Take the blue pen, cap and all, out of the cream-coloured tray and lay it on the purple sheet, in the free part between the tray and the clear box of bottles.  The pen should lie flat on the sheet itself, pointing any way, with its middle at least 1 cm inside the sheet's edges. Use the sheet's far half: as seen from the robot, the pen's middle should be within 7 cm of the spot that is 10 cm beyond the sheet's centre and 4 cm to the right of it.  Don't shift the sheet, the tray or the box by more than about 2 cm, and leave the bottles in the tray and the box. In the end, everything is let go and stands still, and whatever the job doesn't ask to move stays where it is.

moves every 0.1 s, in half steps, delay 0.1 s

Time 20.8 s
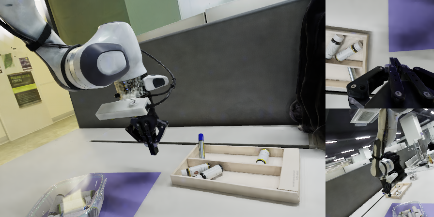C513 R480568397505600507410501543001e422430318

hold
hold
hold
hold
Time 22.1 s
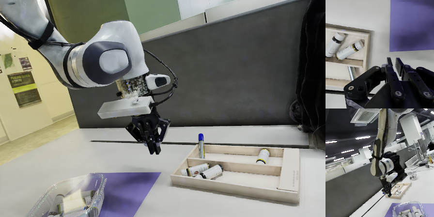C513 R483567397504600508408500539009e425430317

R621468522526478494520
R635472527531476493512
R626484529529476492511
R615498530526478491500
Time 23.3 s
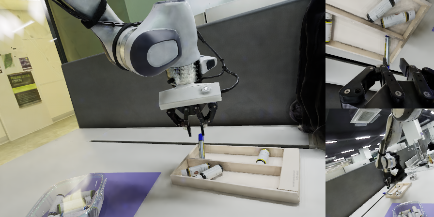C513 R512562402503596529402498519029e444435312

R505506506
R504504505
R501502502
hold
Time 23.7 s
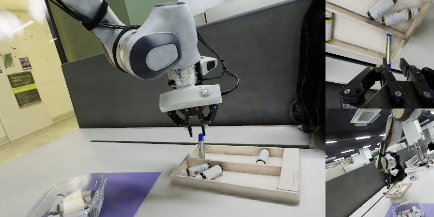C513 R513562402505595530402499519029e444436312

hold
hold
R501528504499498498500
R502552506
R505570509500498497500
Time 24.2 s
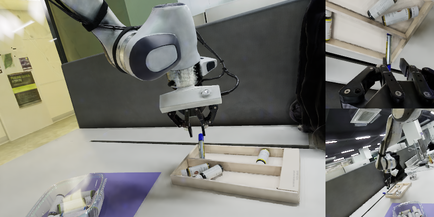C513 R513564402505595530402499519029e444438313

R505570509
R506562511
R506548508
R508536506
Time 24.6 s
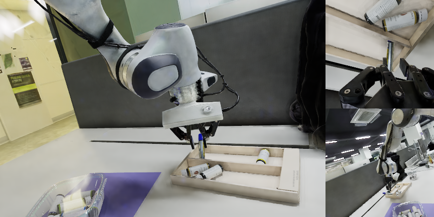C513 R512574403506595530402500518029e446443316

R508526506
R507522505
R505520503
R505520503
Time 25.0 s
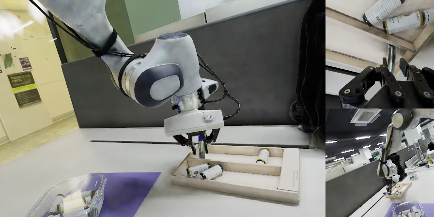C513 R513578404506595530402501518029e447446318

R506520501
R506516501
R506510501
R504504502
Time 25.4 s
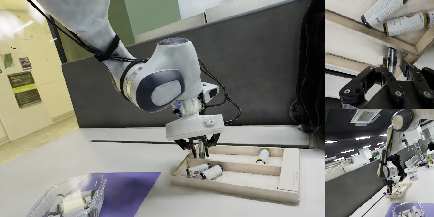C513 R513581404506595530402501518029e448448318

R504502502
hold
hold
hold
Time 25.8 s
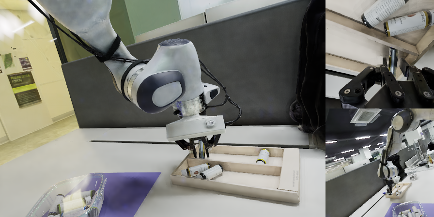C513 R513581404506595531402500518029e449448318

hold
hold
hold
hold
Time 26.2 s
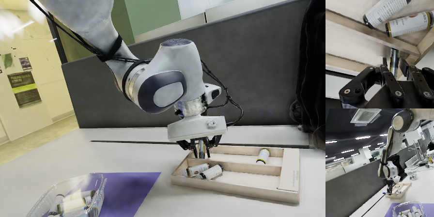C513 R513581404506595531402500518029e449448318

hold
hold
hold
R502500499499498498472
R500498500499498498472
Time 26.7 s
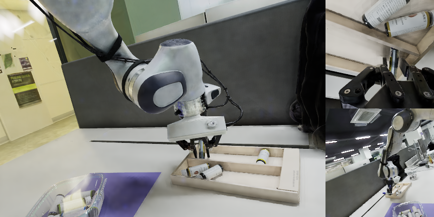C513 R513581404505595531402500518026e449448318

R500498500499498498475
R502500499499500498483
R499500498499500498484
R499500498499500498484
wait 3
